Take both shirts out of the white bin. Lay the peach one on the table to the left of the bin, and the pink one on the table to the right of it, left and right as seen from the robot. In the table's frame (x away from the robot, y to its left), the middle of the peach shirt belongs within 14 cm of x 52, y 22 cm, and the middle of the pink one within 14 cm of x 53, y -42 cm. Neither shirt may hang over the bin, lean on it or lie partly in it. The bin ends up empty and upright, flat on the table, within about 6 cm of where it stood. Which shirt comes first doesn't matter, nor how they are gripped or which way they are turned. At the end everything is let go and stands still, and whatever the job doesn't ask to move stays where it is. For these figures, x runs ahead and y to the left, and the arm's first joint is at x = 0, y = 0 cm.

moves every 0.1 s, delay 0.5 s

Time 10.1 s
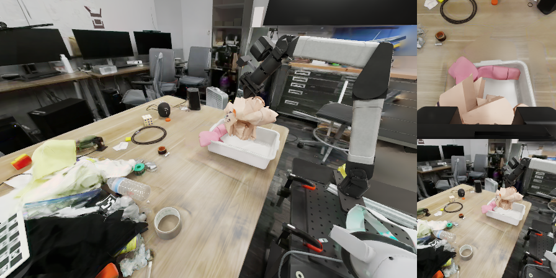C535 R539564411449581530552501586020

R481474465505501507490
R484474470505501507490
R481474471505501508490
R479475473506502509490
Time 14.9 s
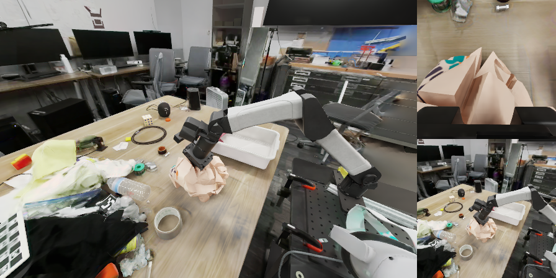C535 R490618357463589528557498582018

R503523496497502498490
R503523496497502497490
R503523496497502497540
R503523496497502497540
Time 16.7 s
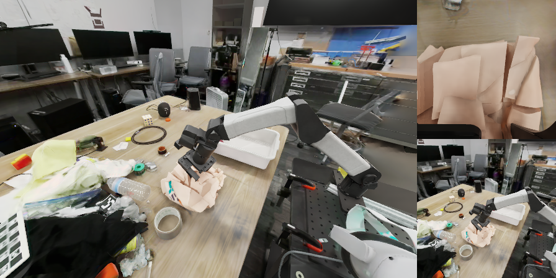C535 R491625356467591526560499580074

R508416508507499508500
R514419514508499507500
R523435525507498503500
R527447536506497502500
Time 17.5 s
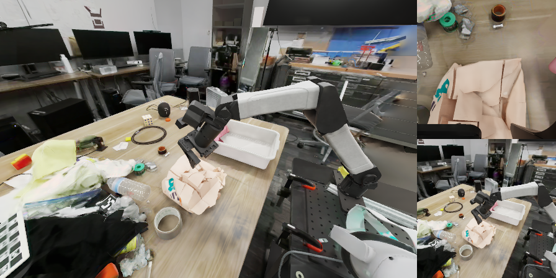C535 R490602357456585529559503580074

R519481532501492502500
R512475525502493504500
R513472532502494505500
R512471534503494506500
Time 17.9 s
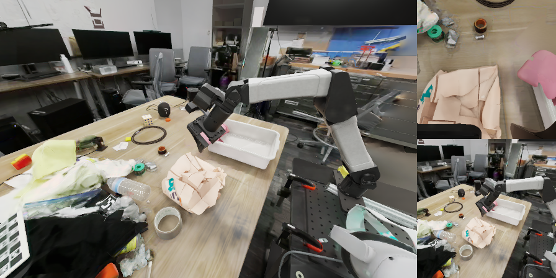C535 R498595371458584533561499579074

R515474537502493505500
R513475529502494505500
R513476531503494505500
R513477531503494504500
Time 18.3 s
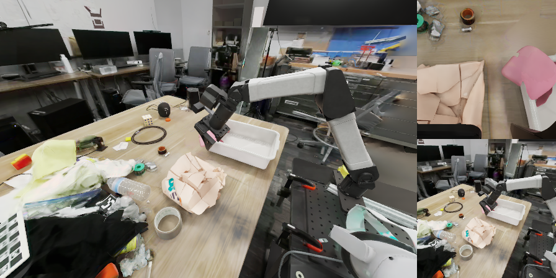C535 R504599380461587530559498581074

R515477535502493504500
R511476530503494504500
R512477533503494504500
R511478534503493504500
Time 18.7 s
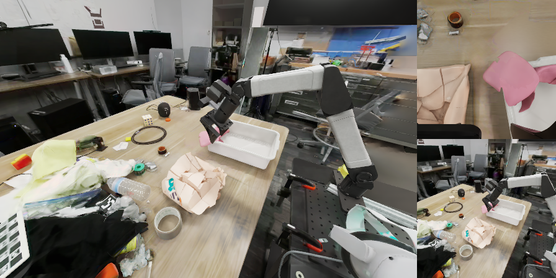C535 R509599391460587529558499582074

R512479537503493504500
R509480531503494503500
R510486529502494501500
R508493523501494500500
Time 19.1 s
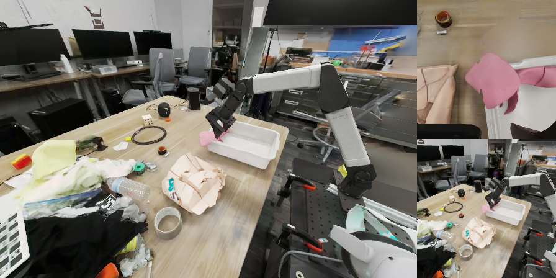C535 R515599401460587527556500583074

R509498519500494498500
R512501516499495497500
R513500514498495497500
R512498510498495497500
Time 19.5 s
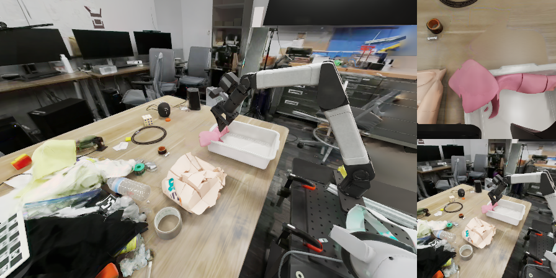C535 R518596412456585528554501584074

R510497508499496497500
R509497506499496497500
R509498506499496497500
R510498506498496497500
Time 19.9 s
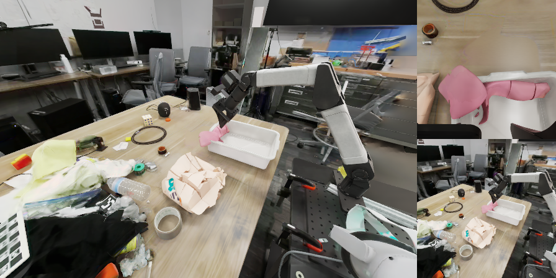C535 R520596418454584528552500585074

R510498507498497497500
R509498504499497497500
R508498501499498497500
R506498498499497497500
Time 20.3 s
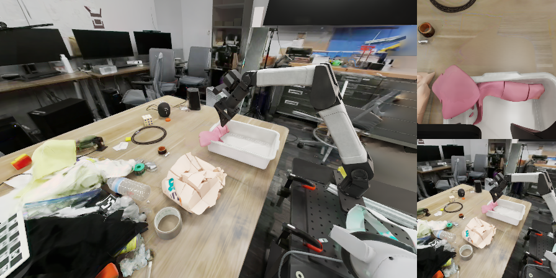C535 R521596422454584527551500586074

R506497498498498497500
R506498498498498497500
R506498498499498497500
R505498498
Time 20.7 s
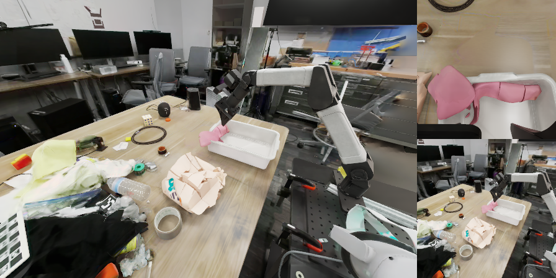C535 R522596424454585526550500587074

R505499499
R503498500
R501498501
hold
hold
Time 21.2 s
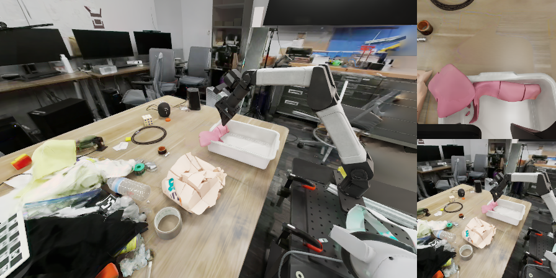C535 R523596424455585525549500587074

hold
R495513503
R491527505
R490528506
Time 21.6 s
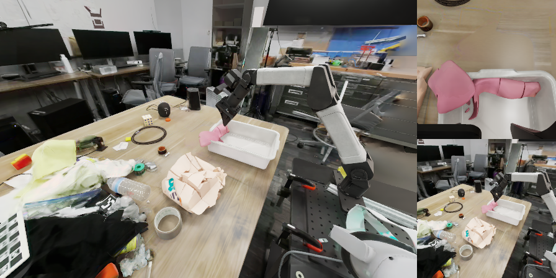C535 R524596423456586524548500588074

R487538507500500501495
R485544508500500502495
R484543508
R483546507
R483544507
R483539507502500503500
R484533505502500503500
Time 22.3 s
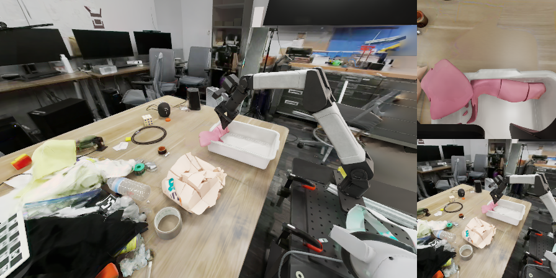C535 R523603424457587523548500588069

R485526504502500503500
R485520504503500503500
R486516504503500504500
R487511504503500504500
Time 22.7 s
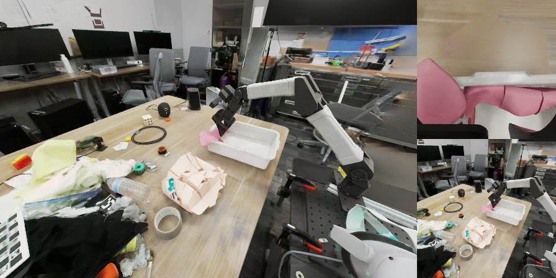C535 R520616427457588522548501588068

R487509504503500504500
R487511503503500503500
R488513503502500503500
R488514503502500503500
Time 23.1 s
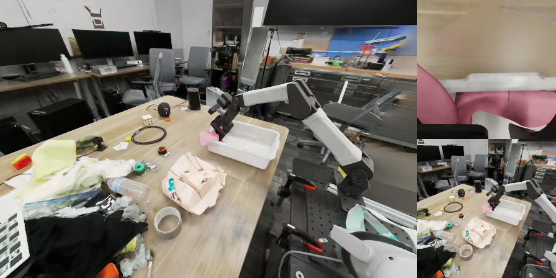C535 R519624427458588522548501588068

R488513503502500503500
R488511502502500503460
R489509502502500503460
R489506502503500503460
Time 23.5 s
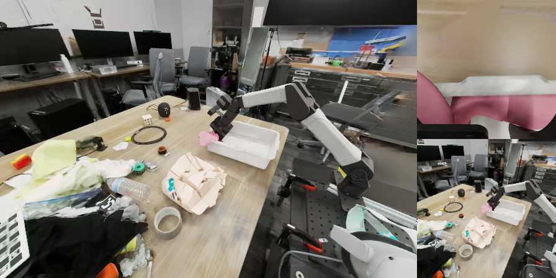C535 R518626428457588522548501588068

R489502504503501503467
R489502504503501503469
R489502504503501503469
R490502503503500503469
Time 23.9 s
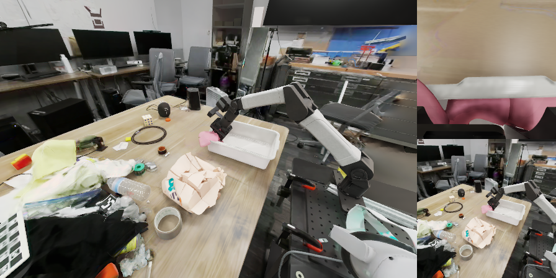C535 R518628428458588522548501588045

R492501501503500502490
R495501500
R498501498
R502501498
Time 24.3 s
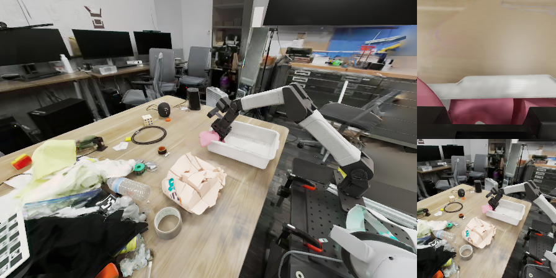C535 R517629428457588522548502588033

R504501498
R504501498
R504501498
R504501498
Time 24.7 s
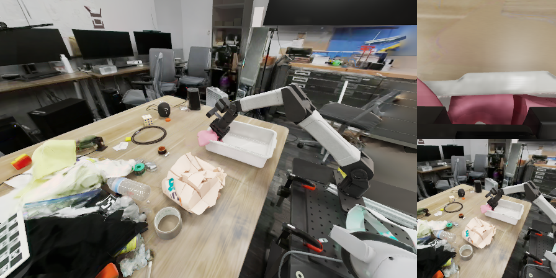C535 R514629429454586524548501588033

R504501498
R504501498
R504500498
R504499498
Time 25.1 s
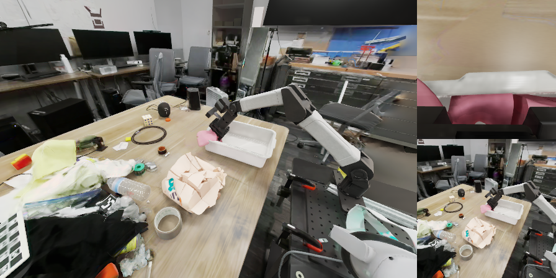C535 R514629429454585524548501588033

R503499499
R503498499
R502497499
R502497499
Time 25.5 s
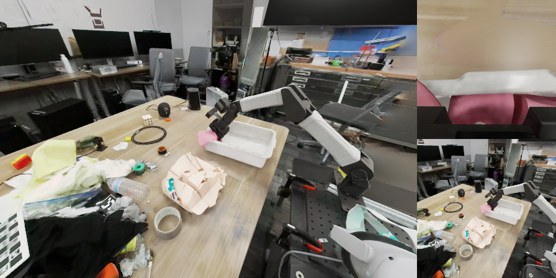C535 R514630429454585524548501588032

R502497499
R502497499
R502498499
R502498499
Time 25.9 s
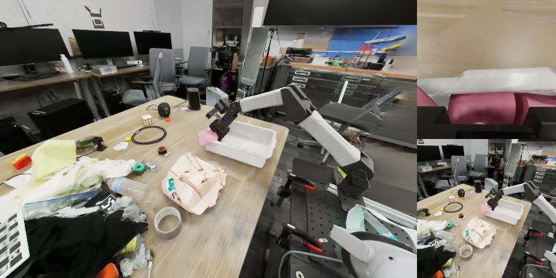C535 R514630429454586524548501588032

R502498499
R502498499
R502498499
R502497500
R501498500
R503478498501500502490
R504458497502500504490
R504436497503500506490
R498415502507500511490
R493427507507500511490
R495427507507501511490
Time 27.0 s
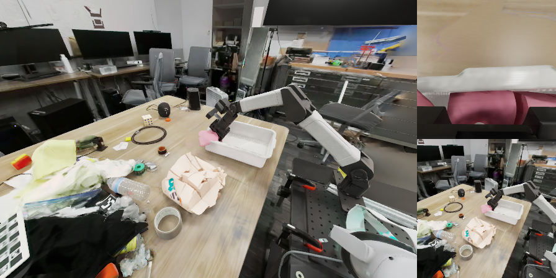C535 R515630428455586524548501588032

R498431505506501510490
R506428508505503510490
R510417513507506513490
R505429516507506513490
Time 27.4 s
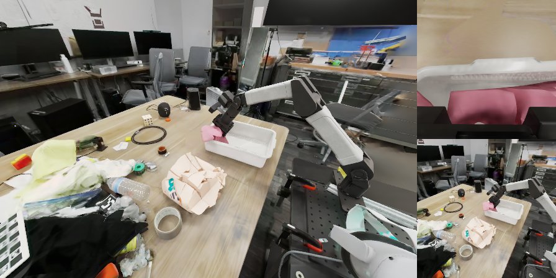C535 R519617425455586524548501588032

R513430529508511514490
R521435538508515514490
R527447543507518512490
R529452546508520512490
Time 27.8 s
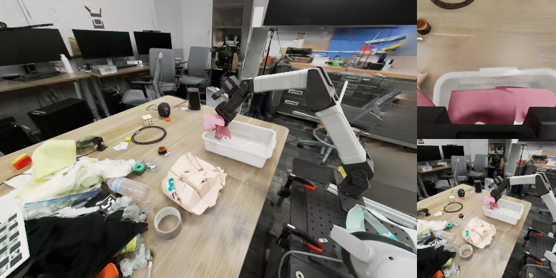C535 R520601424452583527548500588032

R526455545509519512490
R523461544510519512490
R522466546511519512490
R521470548511519511490
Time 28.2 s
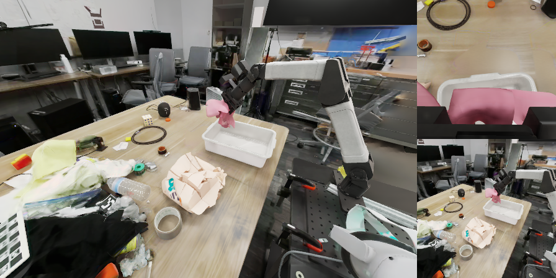C535 R526585429448578535556500583032

R522474551512519511490
R523477553513519511490
R523478554513519511490
R523482555513519510490
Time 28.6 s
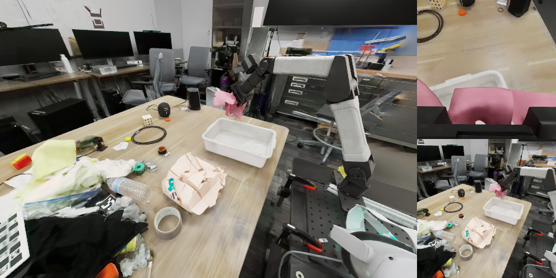C535 R538580440454576546570499571032

R523486555513519509490
R522490556513519509490
R512492547511514508490
R511501548510514507490
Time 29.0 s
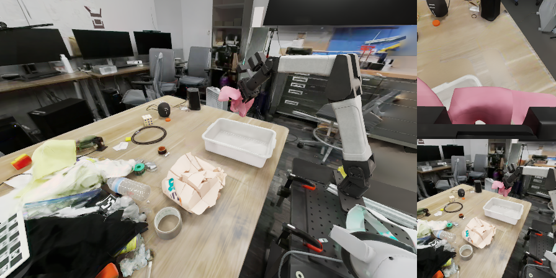C535 R547578450462573557582498558032

R511510550509515507490
R514514555510517507490
R512508549510514507490
R511510549511514507490
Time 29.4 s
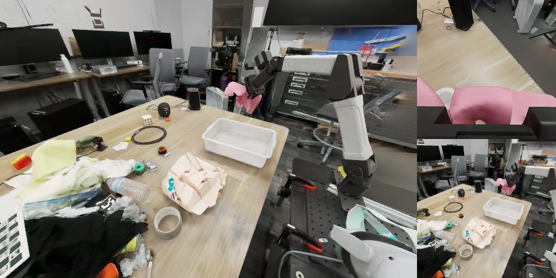C535 R557576460471568567590497542032

R508512548511514507490
R507518551511514507490
R504515545510512507490
R503522540509511506490
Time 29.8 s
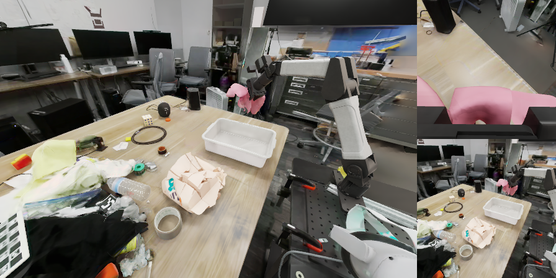C535 R563582467480568571595496531032

R502524538509510506490
R500529539510510507490
R499523536509508507490
R498528534508508506490
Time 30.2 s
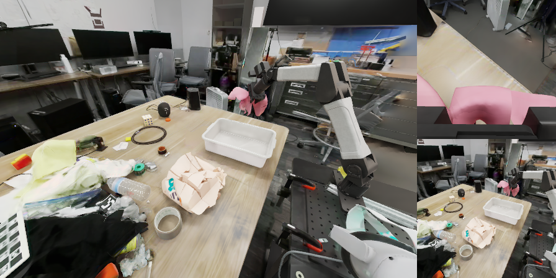C535 R567590474489567573598495519032

R498531532507508506490
R495534533508508506490
R495526531508507506490
R495523529508506507490
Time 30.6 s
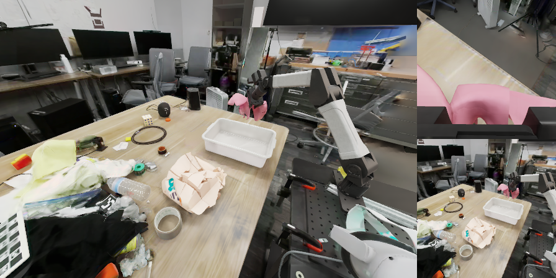C535 R569600478495567574599495512032

R493518529509506507490
R492515530510505507490
R493514529509505507490
R493513526508504506490
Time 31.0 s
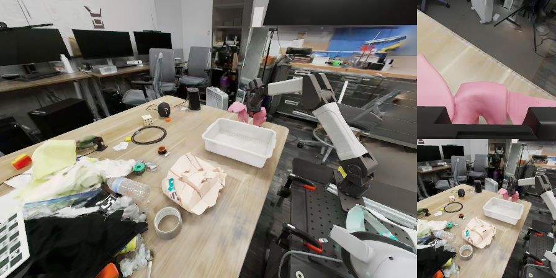C535 R569612481500569572600494507032

R493508525508504506490
R494506524508503506490
R494506523508503506490
R494508522508503506490
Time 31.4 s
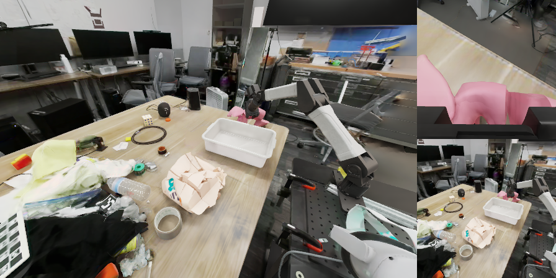C535 R569620482502570572600494503032

R494510522508503506490
R494512522507503506490
R494513521507503506490
R494511520507502505490
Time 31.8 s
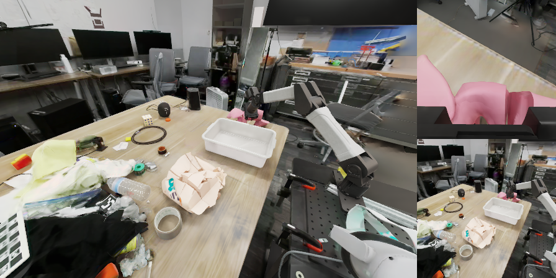C535 R569623483503570572600494501032

R495509518506502505490
R495508518506502505490
R495508518506502505490
R495508517506502505490
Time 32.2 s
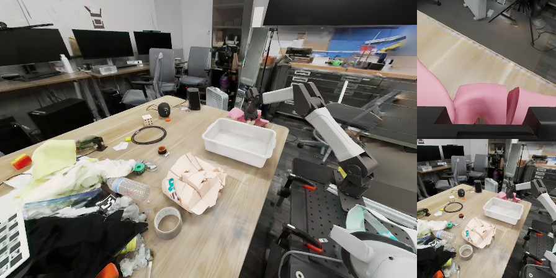C535 R569624484504569572600494500032

R495507517506502505490
R496507514505501504490
R498505510503501503490
R500503506
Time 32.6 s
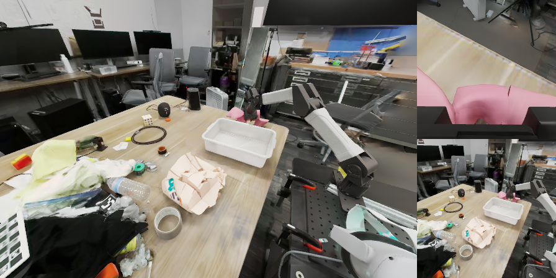C535 R569625485504569573600495500032

R501502503
R501502500
R501501500
hold
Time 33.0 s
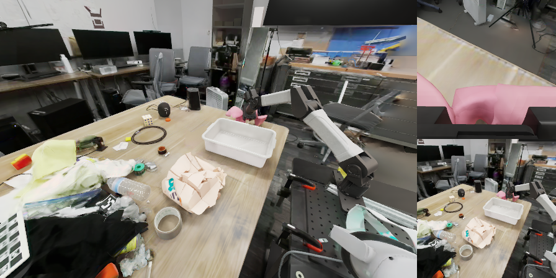C535 R567626488503566575600498498032

hold
hold
hold
hold
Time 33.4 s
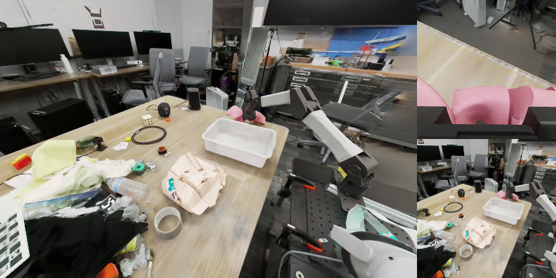C535 R567626489503565576600499497032

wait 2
R501501498
R501501498
hold
R501501498
R501501498
R501501498
R501501498500500499540
R501501498500500499540
R500501498500500500540
R499501498500499500520
R498500499
R498497500
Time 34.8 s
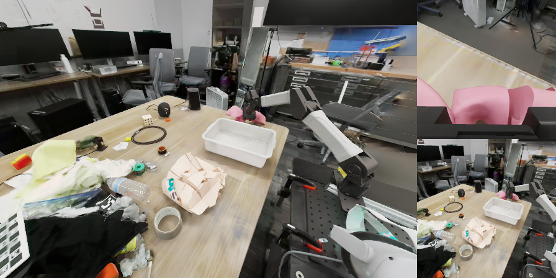C535 R567626490503565576600499497032

R497493502
R497493503
R498472501503500501500
R499452500504500501500
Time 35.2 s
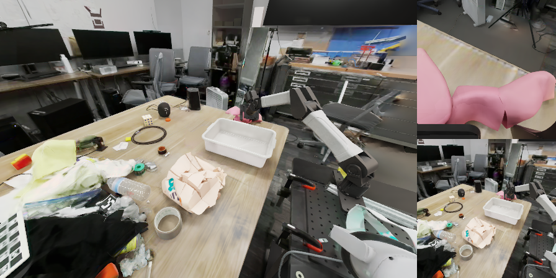C535 R568628489503566575600499497074

R501430494504500501500
R501409490504500501500
R500419492504499501500
R504421483501500501500
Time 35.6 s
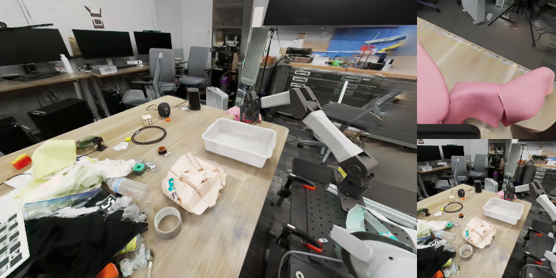C535 R569629488503566575600498497074

R509431473496500500500
R512440462491500498500
R513441458490500499500
R511448462492500500500
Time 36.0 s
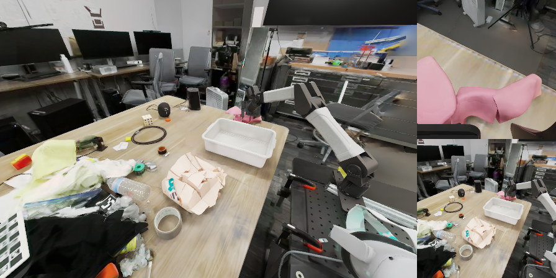C535 R569616487503565576600499497074

R509454468494500501500
R504467477496500502500
R502478483496501502500
R501485487497501502500
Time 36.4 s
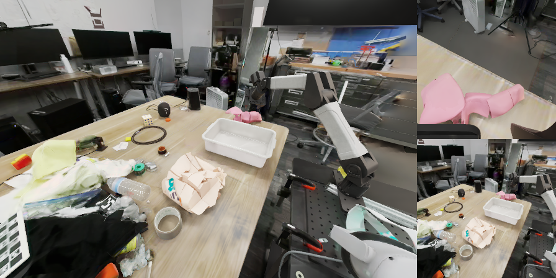C535 R571598483503565576600499497074

R500485490
R499483493
R498483494
R498482495
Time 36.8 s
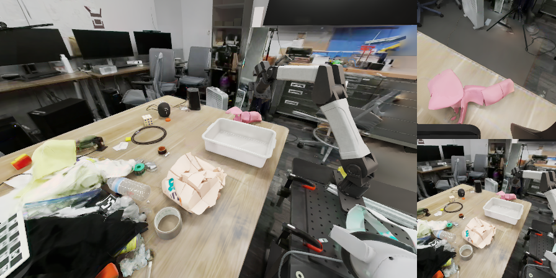C535 R574588476503568573600497498074

R498482498
R499484499
R499490501
R499497501
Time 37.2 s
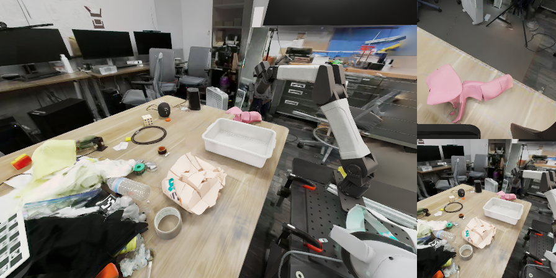C535 R574589474504571571600497498074

R499504500
R500506500
R500506500
R501507500
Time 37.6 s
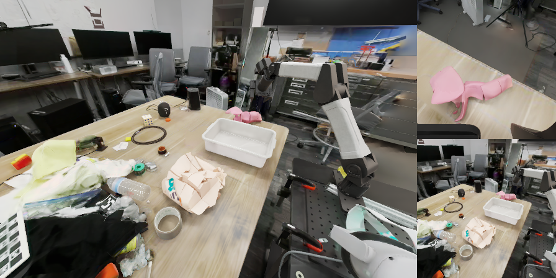C535 R574584473503570571600499497074

R500506500
R500506500
R500506500
R500506500
R500506500
R500506500
R501506500
R500505500
R500505500
R500505500
R500505500
R501505500
R500505500
R500505500
R500505500
R500505500
R500505500
R500505500
R500504500
R501503500
